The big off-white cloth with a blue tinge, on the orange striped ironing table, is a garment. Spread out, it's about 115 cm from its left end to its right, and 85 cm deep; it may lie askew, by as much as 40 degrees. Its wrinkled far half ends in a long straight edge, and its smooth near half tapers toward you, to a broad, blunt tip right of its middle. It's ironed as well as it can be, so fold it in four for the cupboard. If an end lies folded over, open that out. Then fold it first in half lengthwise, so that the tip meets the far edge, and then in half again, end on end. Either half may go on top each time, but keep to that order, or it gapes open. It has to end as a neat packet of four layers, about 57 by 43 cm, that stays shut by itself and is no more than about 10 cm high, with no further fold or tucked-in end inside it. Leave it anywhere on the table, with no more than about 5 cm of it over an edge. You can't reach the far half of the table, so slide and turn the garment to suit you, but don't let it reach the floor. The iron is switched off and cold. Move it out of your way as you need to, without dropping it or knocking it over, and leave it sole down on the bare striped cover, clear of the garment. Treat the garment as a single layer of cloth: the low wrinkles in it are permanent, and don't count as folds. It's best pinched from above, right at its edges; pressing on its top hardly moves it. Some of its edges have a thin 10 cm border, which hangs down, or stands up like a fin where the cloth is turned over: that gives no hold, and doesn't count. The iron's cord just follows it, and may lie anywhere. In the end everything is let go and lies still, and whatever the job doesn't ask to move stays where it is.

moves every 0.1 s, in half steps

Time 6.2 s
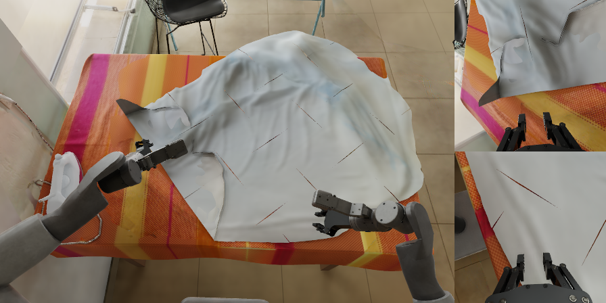C562 R562732309453585523532493594026e612690219 L441703360504576565528562427026e384648262

R488520477493472480500 L521504513492520527500
R486520477493472482500 L525506512492522527500
R487516479493472484500 L521506509492520525500
R489514481495476484500 L517504509493516521500
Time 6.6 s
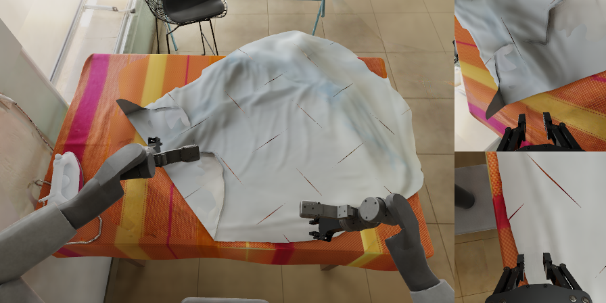C562 R559737304460591509514496599026e613681223 L447705361500580560505560420026e394640264

R489510485495478486500 L513502509495514516500
R491502493499488492500 L506500506499508510500
R496500496500492494500 L504498504499504508500
R495506492498492494500 L506500504497506508500
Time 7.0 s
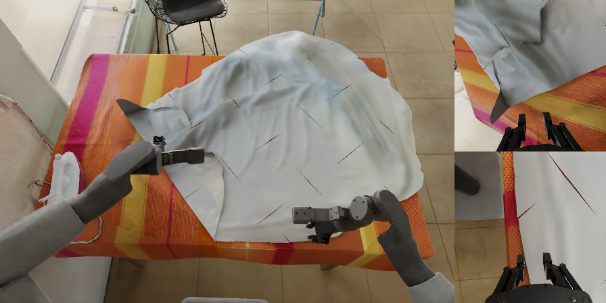C562 R558739302465593504504498600026e612676226 L449706362497582557495557418026e399638266

R493508492498490494500 L508500505497508508500
R493508490498490494500 L506500506499506508500
R493508490498490494500 L506500504499506508500e509506509
R493508492498490494500 L506500504499508508500e507508512
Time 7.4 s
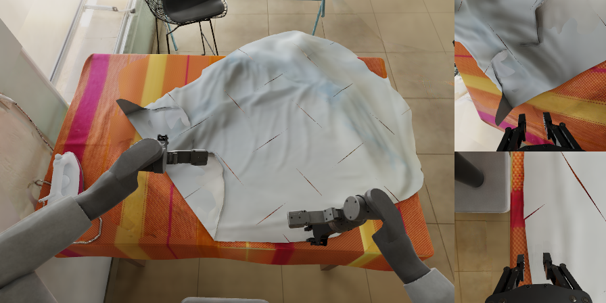C562 R556740300468595500497499600026e612674229 L450706363495583556487555418026e402637267

R496506494498494496500 L508502503498504504500
L502500502
hold
hold
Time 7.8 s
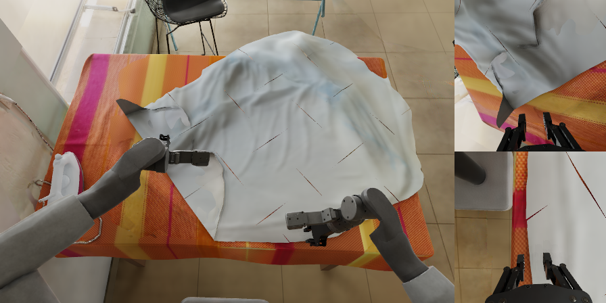C562 R556741300469595499496500600026e611674230 L451706363495583556486555417026e402637268

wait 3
R500504500
R500510500
R498514500
R498512498
R498512498
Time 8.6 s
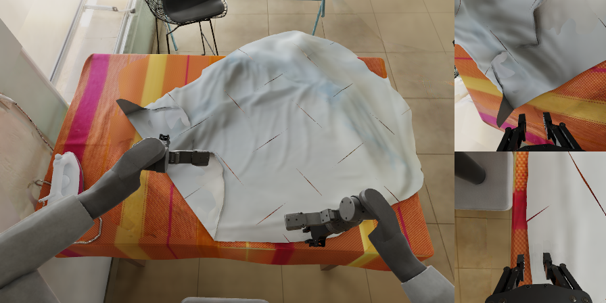C562 R556743300469595499496500600026e611674230 L451706363495583556486555417026e402637268

R500514498
R500516498e498488502
R500510498e498484502
R502506502
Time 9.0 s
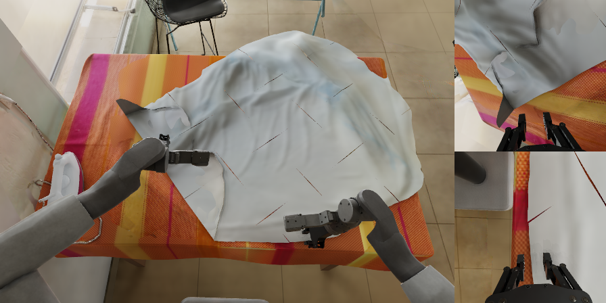C562 R556745300469595498495500600026e611672230 L451706363495583556486555417026e402637268

R500510502
R498508500
R500510500
R500514500
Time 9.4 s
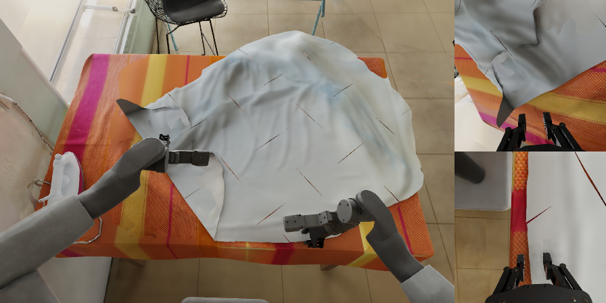C562 R556747300469595499495500600026e611672230 L451706363495583556486555417026e402637267

R500512498
R500512498
R500514500e498488502
R500512498e498486502
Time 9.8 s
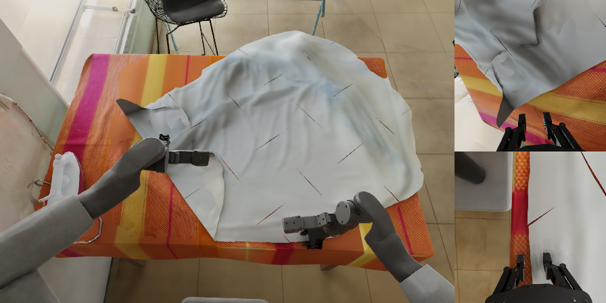C562 R555750300469595498495500600026e611671231 L451706363495583556486555417026e402637267

R504506502
R502510502
R500510502
R500500500
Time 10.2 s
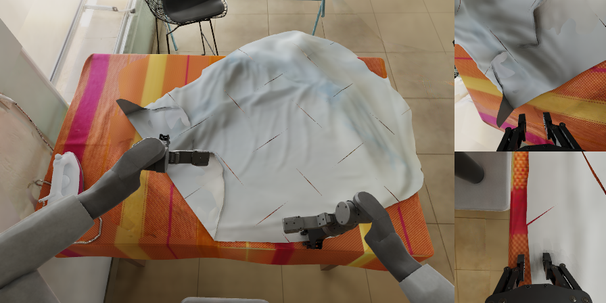C562 R555750300469595499495500600025e611671231 L451706363495583556486555417026e402637267

R500500500
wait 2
R500502500500500500485
R500504500500500500485
R500504500500500500481
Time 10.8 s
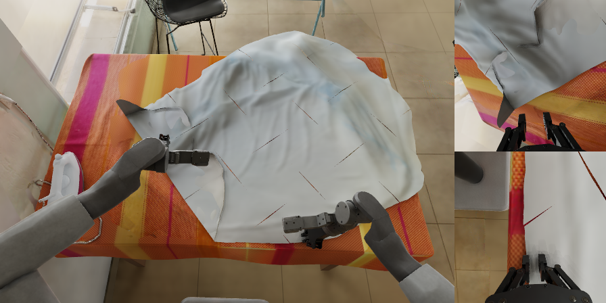C562 R555750300469595499495500600011e611671231 L451706363495583556486555417026e402637267

R500502498500500500488
R500502498500500500492
R500502498500500500492
R500500498500500500492
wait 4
R472494496500510500492 L506508506498508506500
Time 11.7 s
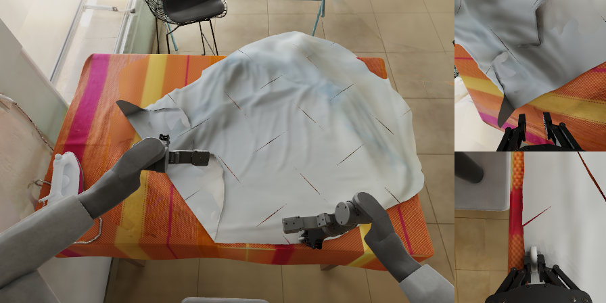C562 R554751300470595499497500600009e611671231 L451706363495583556484554418026e403637268

R443488490500520500492 L511516511497516510500
R451488493500512500492 L509514509497514508500
R450488497502512500492 L507514510497512508500
R436486498502518500492 L511518513497516512500e509516517
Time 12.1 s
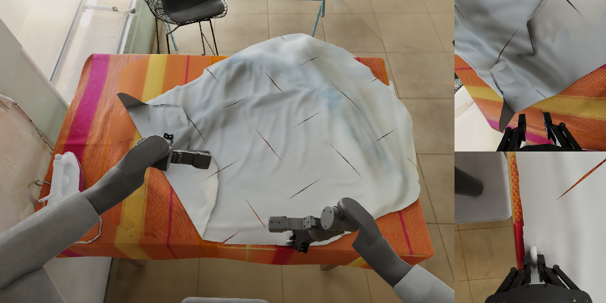C562 R543749298470595502510501599009e610670233 L452709366494584555472551419026e405638269

R452490497502512500492 L509516509499512510500e503518516
R454494499502510500492 L513516507496512506500
R438496498502516500492 L515516511497518510500
R452496497502510500492 L511514509499514508500
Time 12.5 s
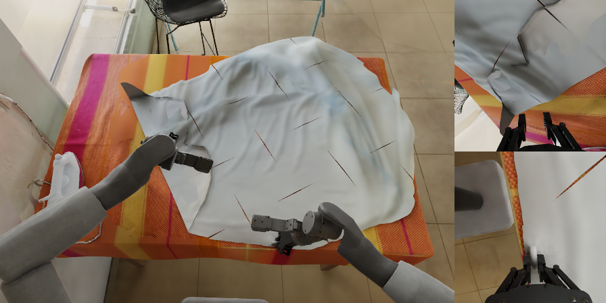C562 R533748297470595506520500598009e608670238 L454712368494584554460547422026e407640272

R452498497500508500492 L509516509497512508500
R436498500500514500492 L511516513497516512500
R450498501502508500492 L509514509497512508500e505518514
R450500501502506500492 L509516507497512508500e501520514
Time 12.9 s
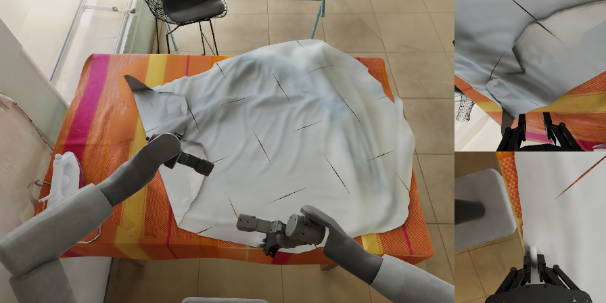C562 R522748296471595508528500596009e605671245 L455715370493585553449542425026e410642274

R436502502500510500492 L515518511497518508500
R450502499 L513514507499514508500
R448508502502502500492e473496540 L509514509499512508500
R436512504502506500492e462496553 L513518513497516512500
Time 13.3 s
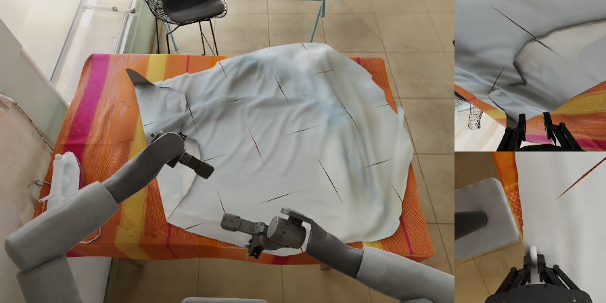C562 R511749296471595510533500594009e600672253 L457718372493585552439538431026e412644276

R454508505 L509514509497512508500
R482502503500500500517 L511516509497514508500e509518511
R494498504500500502518 L511518513497518512500e513520515
R512472503502494504513e509456479 L517524513495520512500
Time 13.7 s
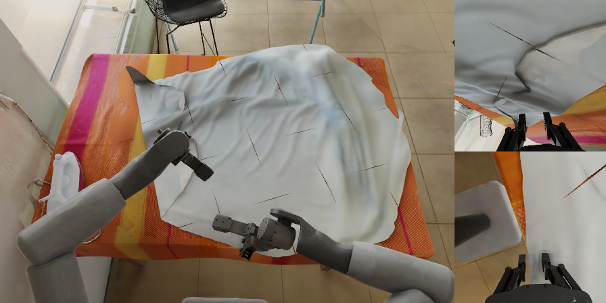C562 R507750295470595508532502595024e598671256 L459721374492586551428530438026e415647279

R532448506504488506500e519438459 L517522515497520514500
R529456512504492502500 L509514509499512508500
R539472509504492504500 L511514507498512506500
R558478502502488506500 L509514511497514510500
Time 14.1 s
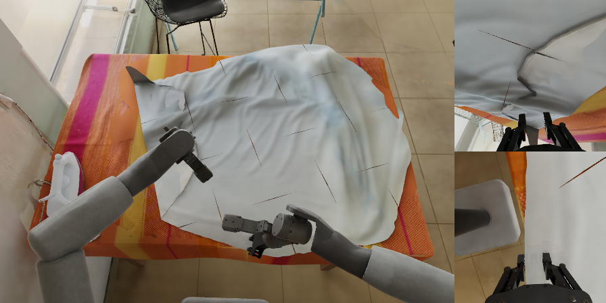C562 R514743295466594506523502597025e602664249 L461724377491586550420524446026e418649280

R558478502502492504500 L511516509497512508500
R558482504502490504500 L511514509499514508500e509520511
R566482501502488506500 L511516511497516510500e511524511
R560486504502494506500 L513518507496512506500
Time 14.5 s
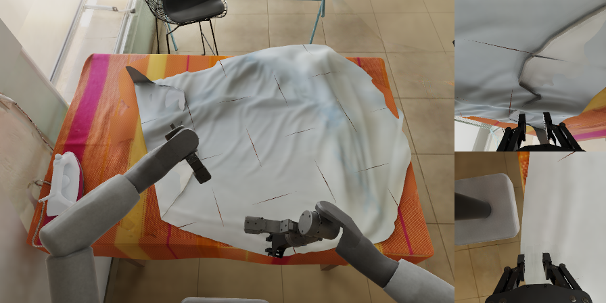C562 R527740294463593503514502599025e608664237 L462727379490586549413517454026e421653282

R560490504504492506500 L513516509499514508500
R568494501502488506500 L513516509497516510500
R560496502502492506500 L513514509497514508500
R558500504502490506500 L511514511499514508500
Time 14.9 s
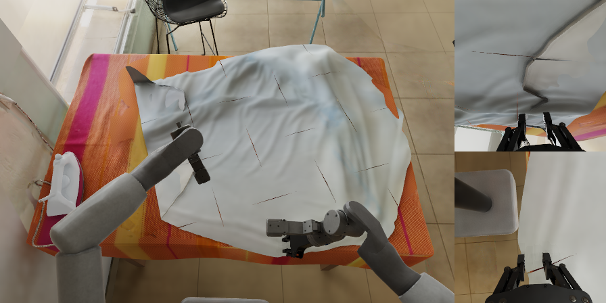C562 R539739293459591500505502600025e611668227 L464730381490587549408510463026e424655284

R560504502502486506500 L511516511499514510500
R558506504502490506500 L511516507497512508500e513526509
R534502504 L508510503498506504500e503522508
R528502504502498502500 L508510503498506502500
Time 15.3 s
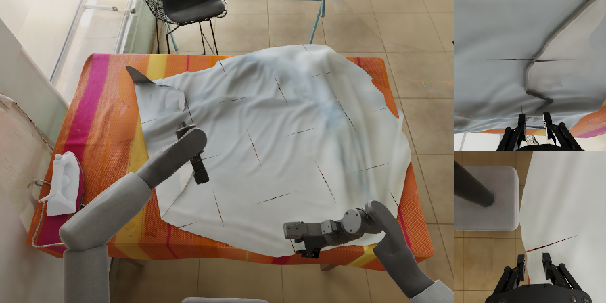C562 R548740292456590498497501600025e612671222 L465732382488587549405504470026e427659285

R530504502502494502500 L508508503498508504500
R530504504500496504500 L508506503498506504500
R524504502500496502500 L506506504498506502500
R520504503500498502500 L506506504
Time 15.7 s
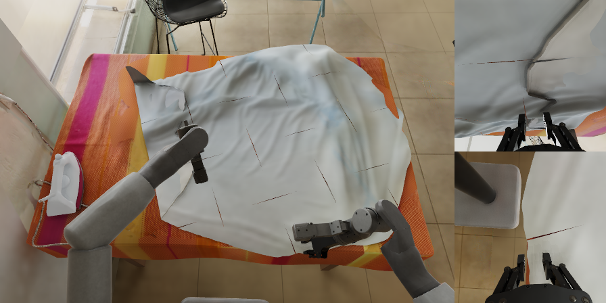C562 R553741292454589496493501600025e613672221 L466733383489587548404502473026e428660286

R516504503502498502500 L504506502500504502500
R516504503 L506504502
R514502503500498500500 L506504500498504502500
R514502503500496502500 L506504502
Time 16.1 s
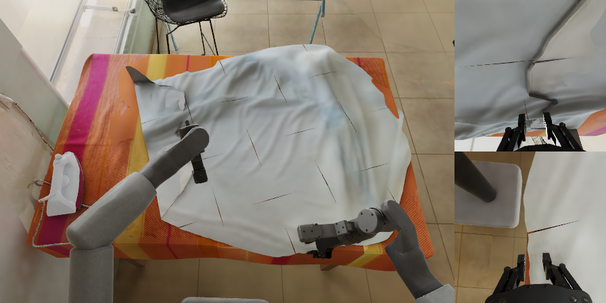C562 R556742291453588495491500600025e613673220 L466734384488587548403501475026e429661286

R512502503 L506504502500504502500e500514504
R508502501 L504504500e496512504
R504500504 L506506496
R502500504 L504502498
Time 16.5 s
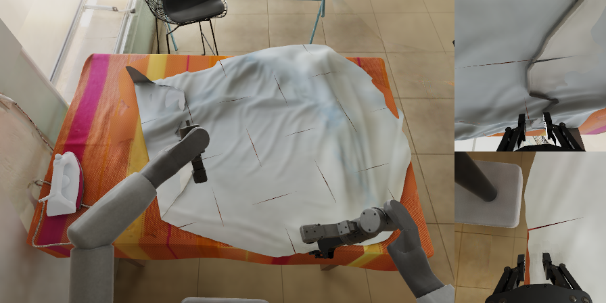C562 R557742291453588495490500600025e613673220 L467734384488587549403500477026e429662286

L504502498
L504502498
L504502498
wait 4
R502504500 L502506500
R502508500 L502510498
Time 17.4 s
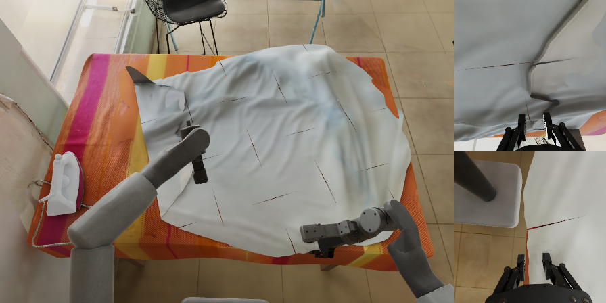C562 R557743292453588495490500600025e613673220 L467735384488587549403500477026e429662286

R504510500500498500500 L502512498
R504510500 L500512498
R504510500 L498514500
R504510500500498498500 L498514500
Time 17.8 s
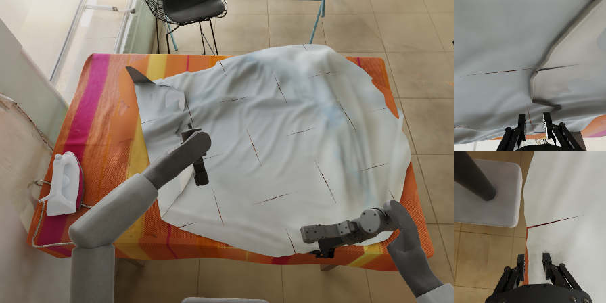C562 R558744292453588495489500599025e613673220 L468737383489587549403500477026e429663287

R504512500 L498514498
R504510498 L498512498
R504510498 L498512498
R502508500 L498514500e490516503
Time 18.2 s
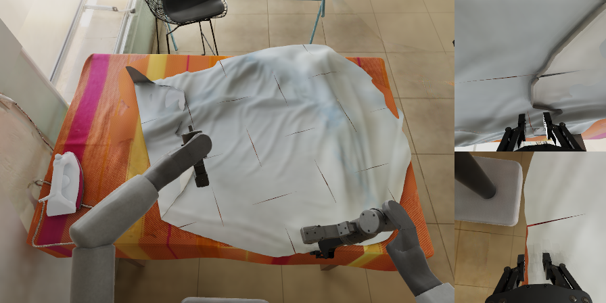C562 R559746292454588495488500599025e613673221 L468740383488586549403499477026e428664287

R502510498 L498514498e490518505
R500508498 L502516496498502498500
R500510498 L500506498
R500514500
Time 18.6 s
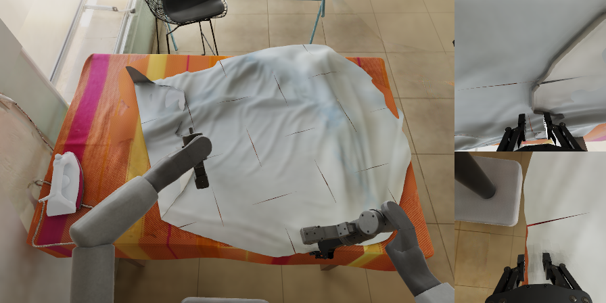C562 R559748292453588495488500599025e613673221 L468742383489587548402500478026e427666287

R500512498
R502510498
R500512500
R500510498
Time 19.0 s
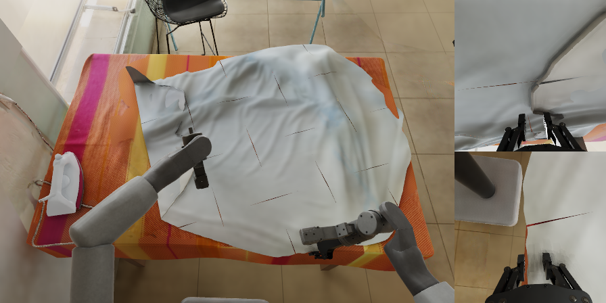C562 R559750292453588495488499599025e613673222 L468742383489587548402500478026e427666287

R500500500 L500500500
R500500500
hold
hold
R500502500500500500485
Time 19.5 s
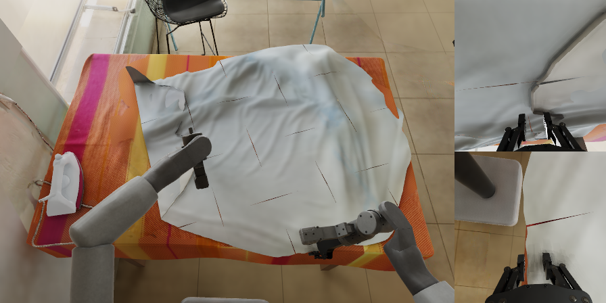C562 R558750292454588495488500599022e613673222 L468742382489587548402500478026e427666287

R500502500500500500485
R500502498500500500481
R500502502502500500488
R500500502502500500492
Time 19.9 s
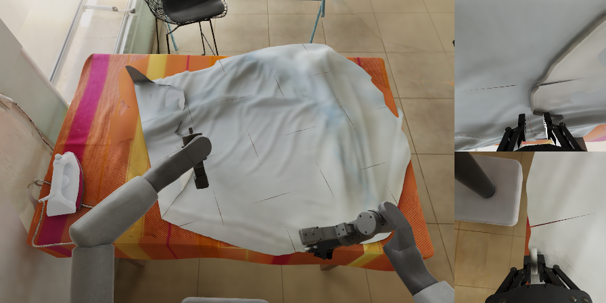C562 R558750292454588495488500599009e613673222 L468742382489587548402500478026e427666287

R500500500500500500492
R500500500500500500492
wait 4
L498504504
L496510506
L497514508
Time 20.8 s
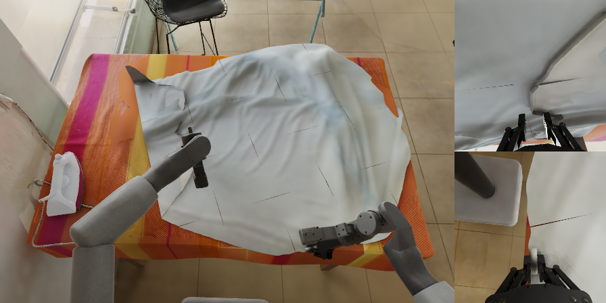C562 R558750292454588495488499599009e613673222 L467743384489587549402500478026e427667287

L498512506
L500512502
L500516500
L502512500
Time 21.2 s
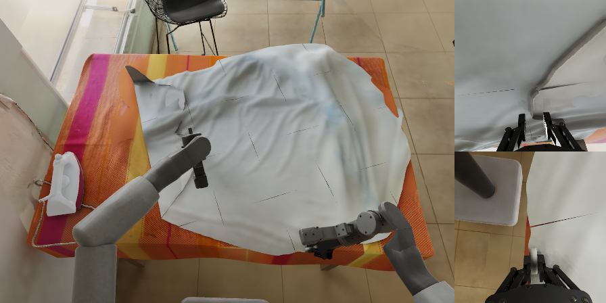C562 R558750292454588495488499599009e613673222 L467745384489587549402500478026e428669288

L502512500
L500514500e494516502
L500512498e492516503
L502514496
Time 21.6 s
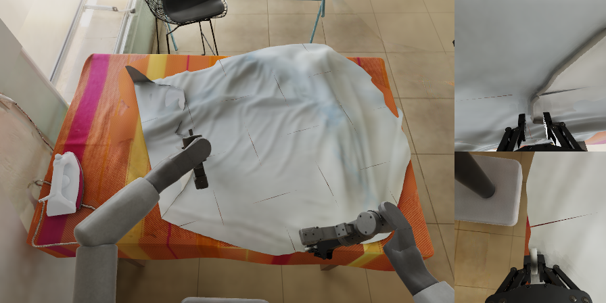C562 R558750292454588495488499599009e613673222 L467747384489587549402500478026e428671288

L502514498
L502512498
L500514498
L500518498
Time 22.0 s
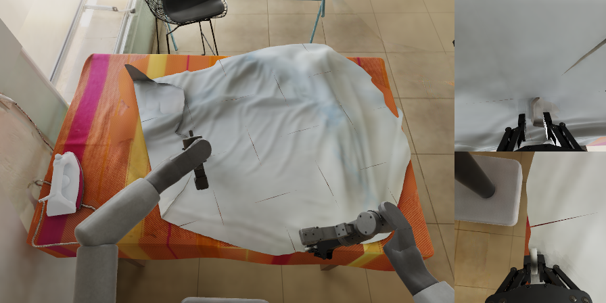C562 R558750292454588495488499599009e613673222 L467748384489587549402500478025e428671288

L500514498
L500500500
L500500500
hold
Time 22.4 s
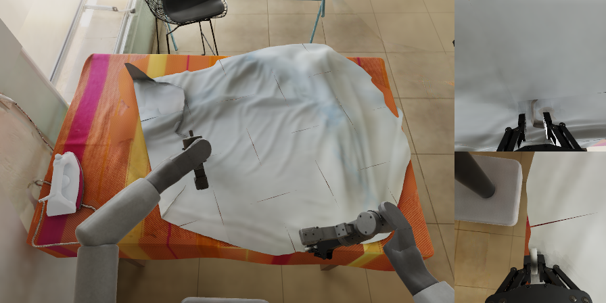C562 R558750292454588495488499599009e613673222 L467748384489587549402500478025e428672288

hold
L500504498500500500485
L500504498500500500485
L502506498500500500480
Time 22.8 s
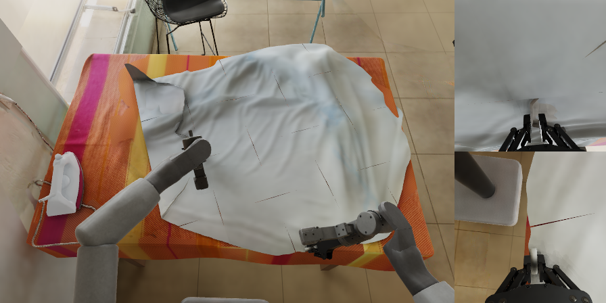C562 R558750292454588495488499599009e613673222 L467748385489586549402500478011e428672288

L504504498500500500487
L504504498500500500491
L504502498500500500491
L504502498500502500491
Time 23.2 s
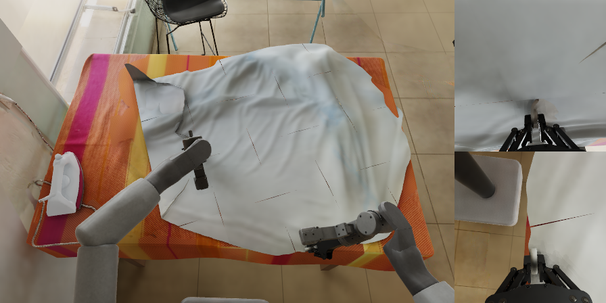C562 R558750292454588495488499599009e613673222 L466749385488586549403500478010e428672288

hold
hold
hold
hold
L494458498
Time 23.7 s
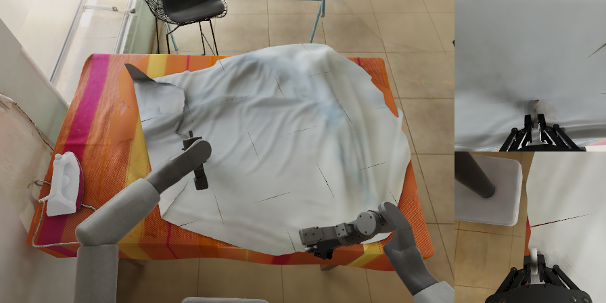C562 R558750292454588495488500599009e613673222 L466748384488587549402499478010e427671288

L488416495502500498491
L476390498506498498491
L468392498508498499491
L450398495506498500491
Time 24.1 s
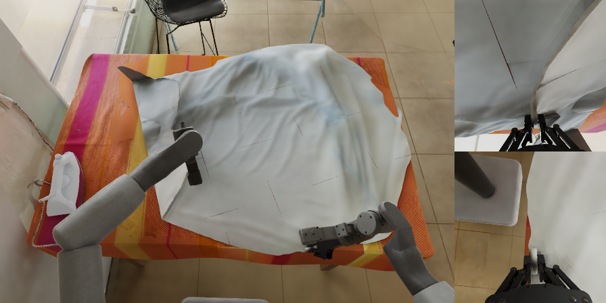C562 R558750292454588495488499599009e613673222 L462730382490586550402501478010e419661285

L437402494506496500491
L423410491508494497491
L419420488508496493491
L419436488505496492491
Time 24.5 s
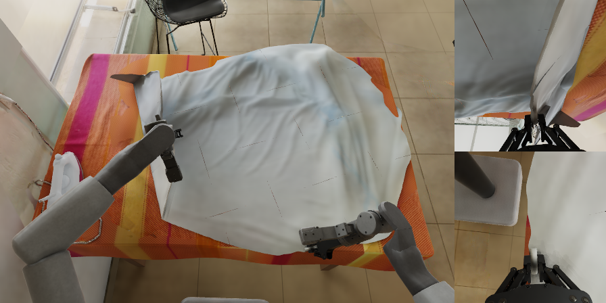C562 R558750292454588495488499599009e613673222 L449715379492585552403505477010e406654279

L429450487505496492491
L435458488505496492491
L431468489507496487491
L427474487509496481491
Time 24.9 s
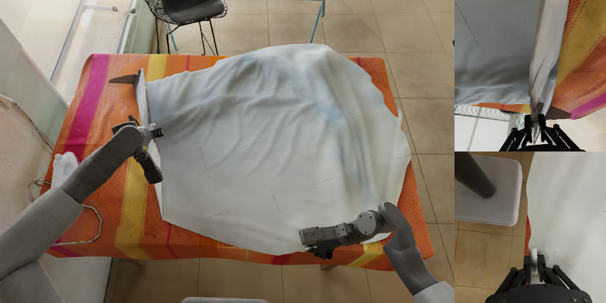C562 R558750292454588495488499599009e613673222 L437709375499584555404514476010e392652272

L425478487507496481491
L425486487507496483491
L423492485507496481491
L421494485507496481491
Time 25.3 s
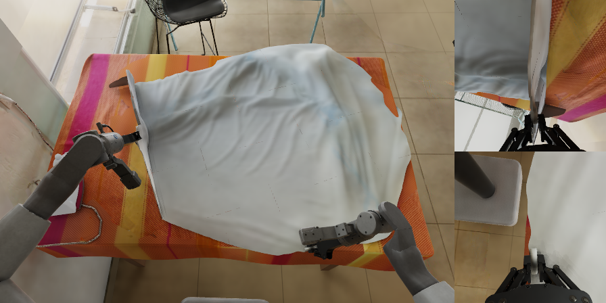C562 R558750292454588495488499599009e613673222 L424707372510581558407529477010e379656262

L421504485507494481491
L423512485507494481491
L423514487505494482491
L425524487505496482491
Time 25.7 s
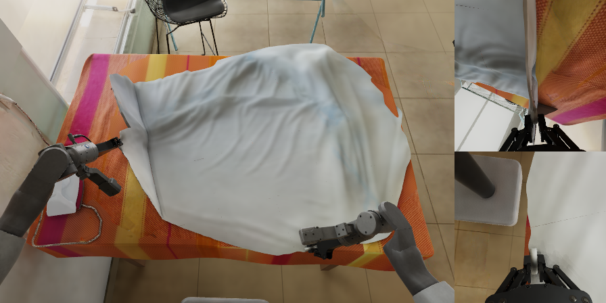C562 R558750292454588495488499599009e613673222 L411709369521576562413543478010e369663252

L427532485505496480491
L429536485503494482491
L433542487503494482491
L435548486505496480491
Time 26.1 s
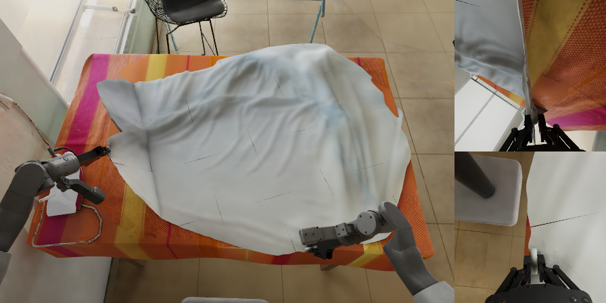C562 R558750292454588495488499599009e613673222 L400716366532569564420557479010e363670244

L435552486503494482491
L441556488503494484491
L449558489503496484491
L451560489501496484491
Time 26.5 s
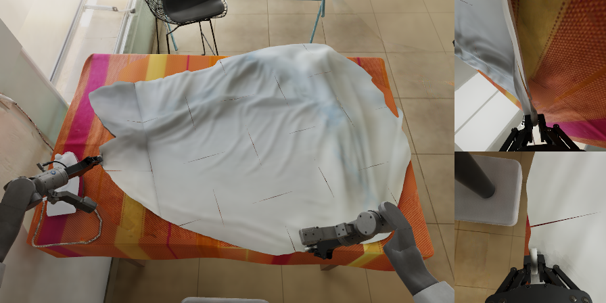C562 R558750292454588495488499599009e613673222 L391726363541562567429568480010e360675239

L466540494499496492491
L472534496500496494491
L476530498501498492491
L474534496500496494491
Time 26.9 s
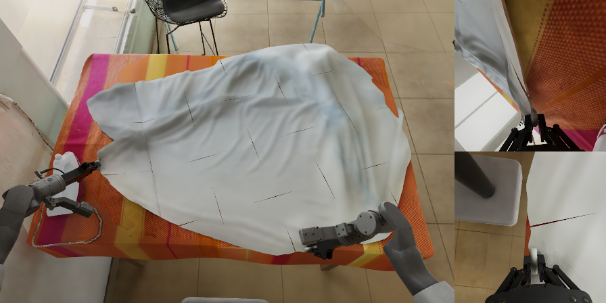C562 R558750292454588495488499599009e613673222 L388733363544559567434572480010e360677239

L478528496500496496491
L480520497502498496491
L480518497
L480518497500498498491
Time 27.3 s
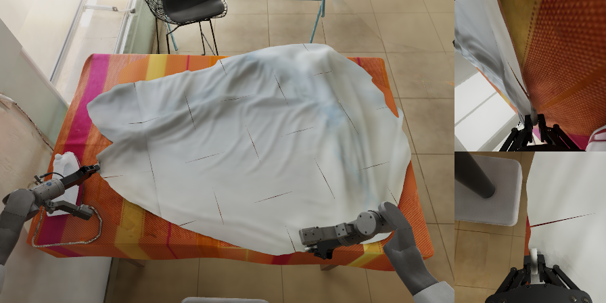C562 R558750292454588495488499599009e613673222 L386736362546557568437575480010e360678239

L484514499
L484516499500498498491
L486514501
L486510499
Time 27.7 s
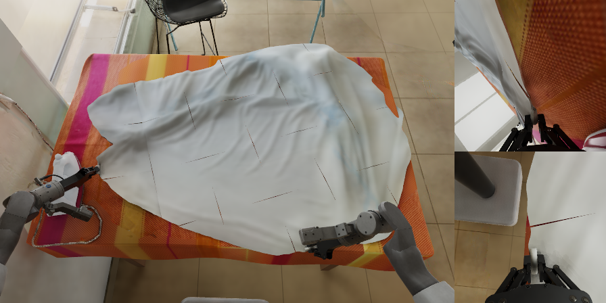C562 R558750292454588495488499599009e613673222 L385739362547556568439576480010e360678239

L488502501e498510496
L490500501
L488502501
L488502501
